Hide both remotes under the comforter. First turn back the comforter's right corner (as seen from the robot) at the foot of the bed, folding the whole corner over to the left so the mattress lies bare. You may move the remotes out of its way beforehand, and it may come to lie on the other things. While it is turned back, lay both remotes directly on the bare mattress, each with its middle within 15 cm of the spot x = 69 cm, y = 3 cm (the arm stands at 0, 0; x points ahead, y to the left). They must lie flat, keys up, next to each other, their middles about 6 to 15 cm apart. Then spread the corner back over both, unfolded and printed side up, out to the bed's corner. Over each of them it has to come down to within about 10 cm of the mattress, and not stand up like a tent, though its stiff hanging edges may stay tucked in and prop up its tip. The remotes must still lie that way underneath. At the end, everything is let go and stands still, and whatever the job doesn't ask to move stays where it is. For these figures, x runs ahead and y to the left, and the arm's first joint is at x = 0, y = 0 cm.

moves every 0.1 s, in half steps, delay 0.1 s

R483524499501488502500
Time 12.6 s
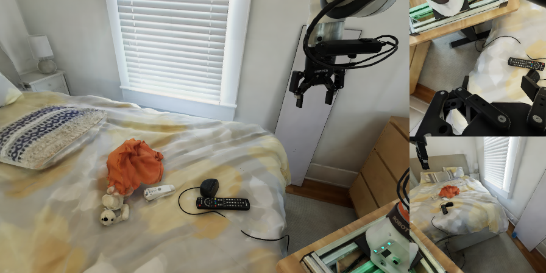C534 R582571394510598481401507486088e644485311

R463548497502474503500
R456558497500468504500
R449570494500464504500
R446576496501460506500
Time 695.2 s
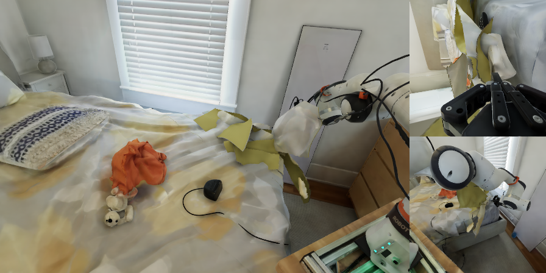C534 R599660509405531501531595498000e644572412

R448506500503516498500
R455500500504516500500
R460498499504516500500
R468498501504512500500
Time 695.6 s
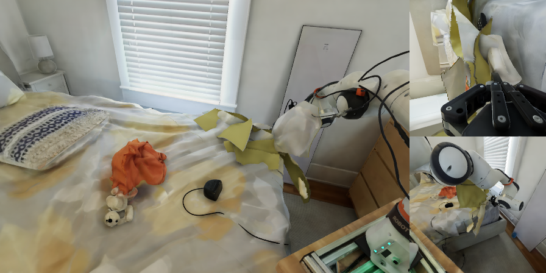C534 R591663509405531505531595496000e640569412

R475498501504510500500
R479496504504508500500
R479500504504508500500
R476504503504508500500
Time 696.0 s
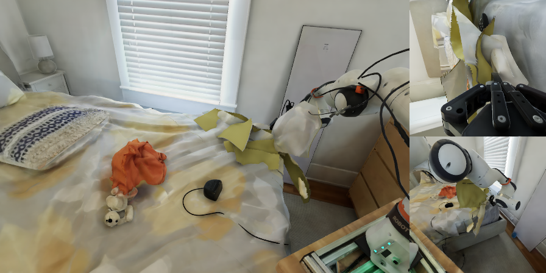C534 R587664509405531507531595495000e637567412

R474506504503508498500
R479504504503506498514
R485502502503506498506
R490502499502506496509
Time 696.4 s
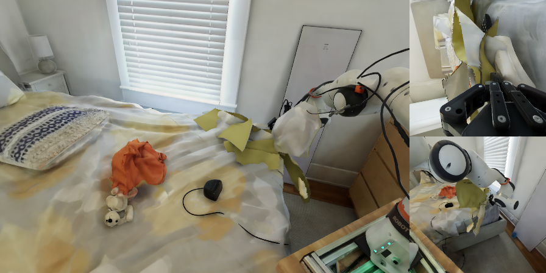C534 R584662510405530508530595496007e636567412

R492506495502506496500
R493500497502504496511
R495502496502504496507
R493500497502504496512
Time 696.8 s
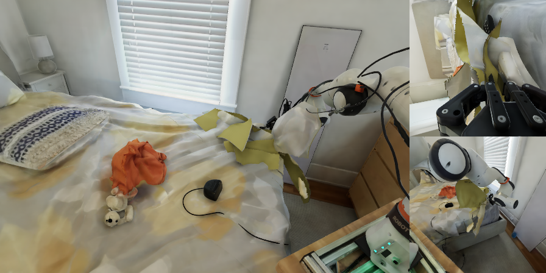C534 R583661510405530508529595496017e636566412

R494502494502504496507
R494500494501504494511
R496502493501504494507
R496500493501506494511
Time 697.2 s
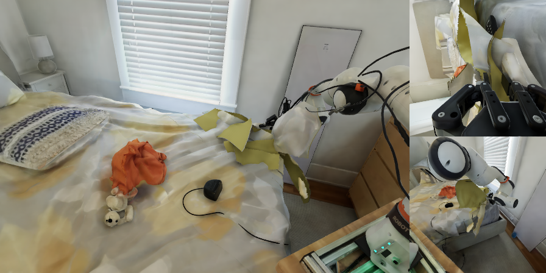C534 R582660511405529508529596496031e635565412

R496502493500506496507
R497504492500504496500
R499508491500504496500
R500508493500504496500
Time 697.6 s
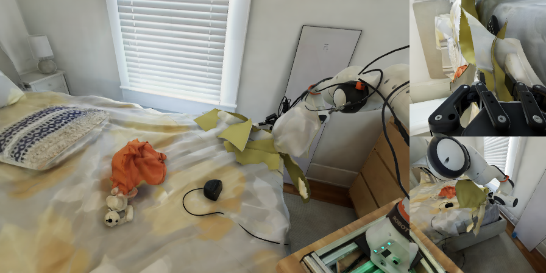C534 R582659511405530508529596496040e635564412

R500508493500504496500
R500508493500504496500
R500508493500504496500
R500508493
R500508493
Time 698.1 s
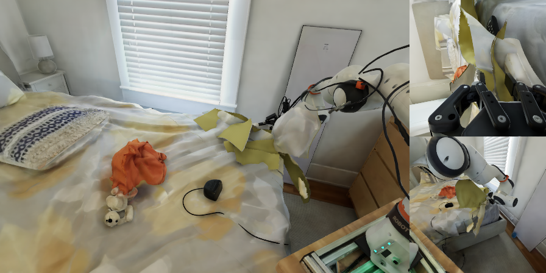C534 R582659511405530509530595496040e635563412

R500508493
R503508493
R504508495
R502508496
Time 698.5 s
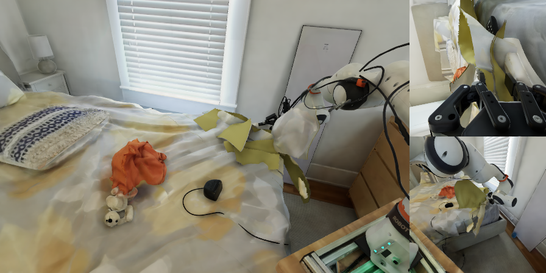C534 R581659510405531510531595496040e634561412

R502508496
R503508498
R503508498
R503508498
R503508498
R503508498
R503508498
R503512498
R503518498
R503522498
R503528498
R507526493
R511526488
R515526483
R521526480
R523526476
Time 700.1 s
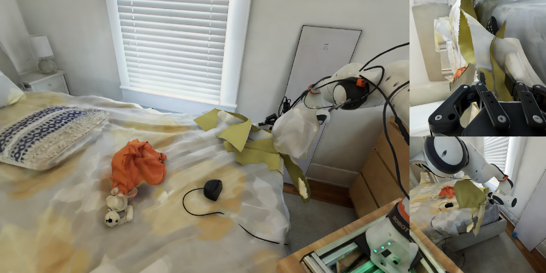C534 R581659510405531511530595496040e634561412

R527526471
R529528468
R533528465
R528528469
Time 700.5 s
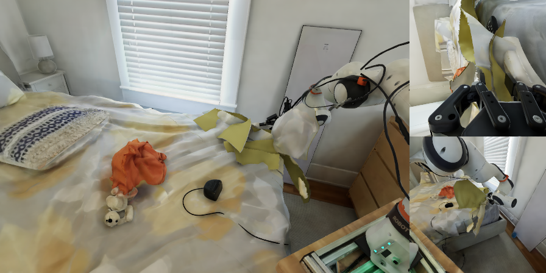C534 R582659509405530511530595497040e634559412

R530530469
R530530469
R527530471
R525532475
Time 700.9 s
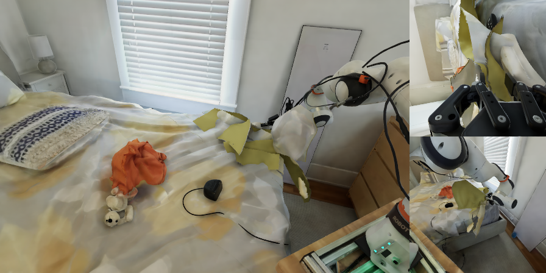C534 R584658507405530511530595496040e634557412

R522532479
R520532483
R518532484
R518532484
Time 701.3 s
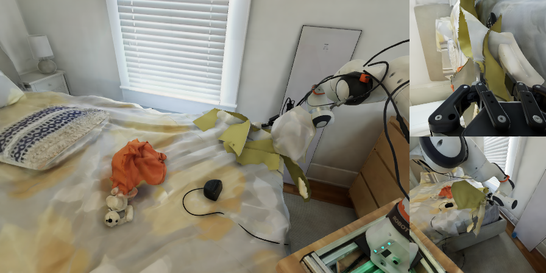C534 R585658506405530511529595496040e634557412

R518532484
R518532484
R517532485
R518532487
R518532487
R518532487
R518532487
R518532487
R520530490
R523530495
R525530499
R528530504
R529528508
R529528513
R527528516
R524526520
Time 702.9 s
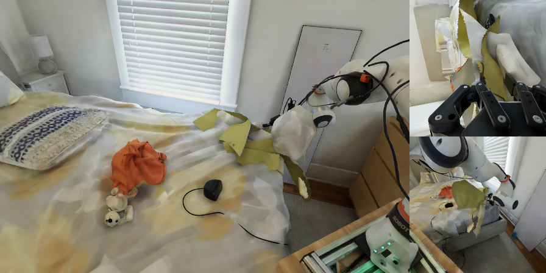C534 R587658507405530512530595496040e635557412

R523526521
R520524521
R517520523
R510512524
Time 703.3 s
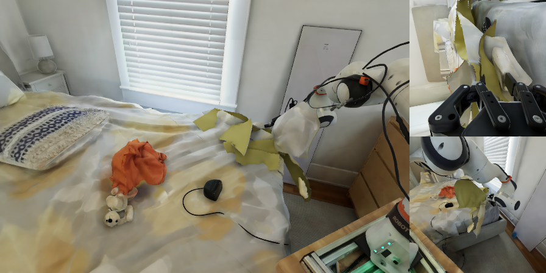C534 R590661508406532512532595497040e636559412

R503500527
R499488529
R498482527
R500480526
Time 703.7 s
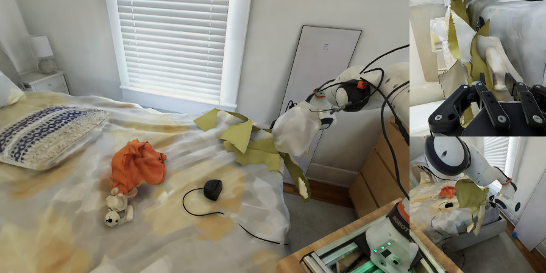C534 R591664508406533511533594496040e637562412

R500480523
R500480523
R499478522
R495474522503498505500
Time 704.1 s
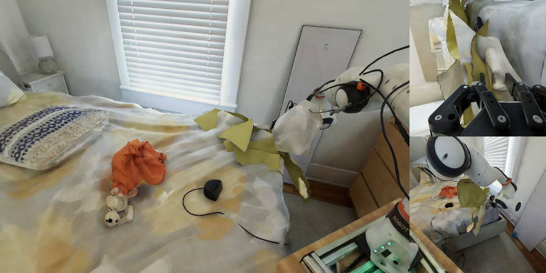C534 R591665509406534510533594494040e637564412

R494472520506498506500
R493476516505498504500
R494484509
R497494502
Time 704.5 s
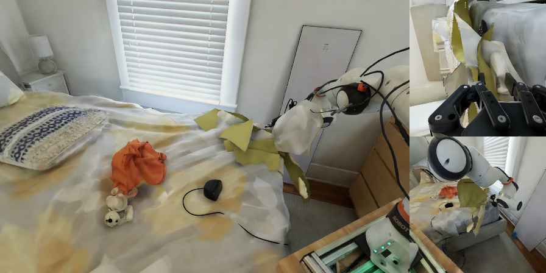C534 R591662511406532510531595495040e639565412

hold
R500502496
hold
hold
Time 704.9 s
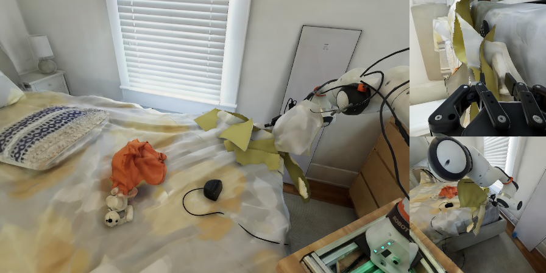C534 R591662511406531510531595496040e639566412

hold
hold
R503500493500500500481
R505500490500500500481
R507500484500500500464
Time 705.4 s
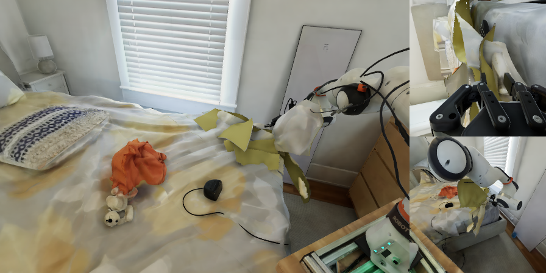C534 R591662511405531510531595496031e639566412

R509500480502500499474
R502498477502500499483
R494496475502500499493
R487492475
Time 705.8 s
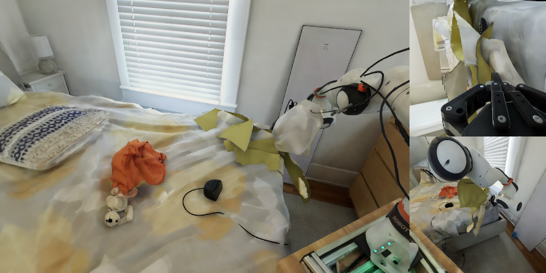C534 R591663510405531510531595495000e639566412

R480490475
R475488475
R475490475
R476490477
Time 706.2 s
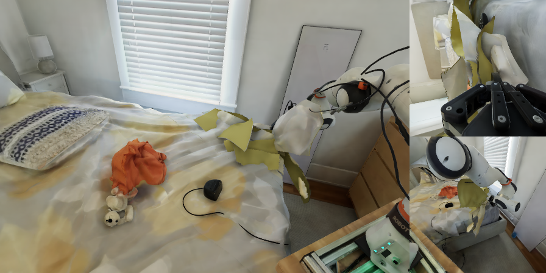C534 R589663507405530509530595495000e638564412

R477492479
R477496479502504496500
R476498480502506496500
R476500480502506496500
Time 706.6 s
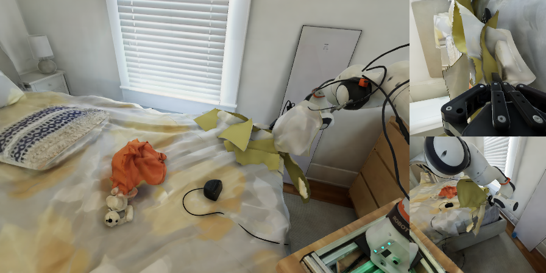C534 R586662505405530508529595495000e636561412

R473502479502504496500
R473504479504504495500
R474504481504504495500
R475506483504506495500
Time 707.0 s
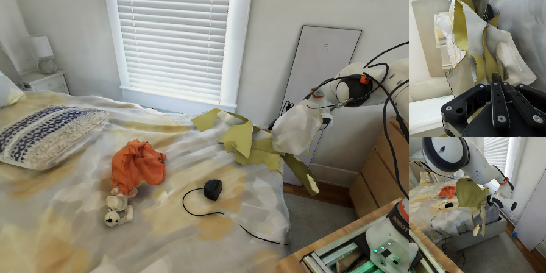C534 R584662503405529508529596496000e635559412

R475506483502506496500
R479506485501506494500
R479506485501504494500
R480506487502504496500
